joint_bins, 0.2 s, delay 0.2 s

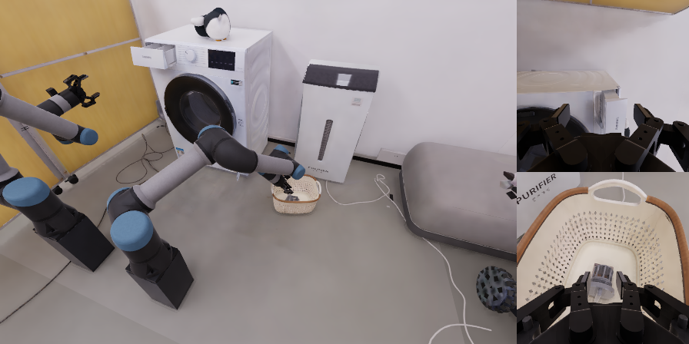R joints -214 -19 53 19 105 -161, 693 -642 143, 33 -55 -77, -85 -52 0, 36. L joints -178 -81 135 -242 -97 -91, 519 375 710, 99 -8 14, -14 1 99, 85. Camera -239 -771 1142, 69 25 -68, 34 -94 0

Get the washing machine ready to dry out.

128 128 128 128 128 128 109 128 128 128 128 128 128 255
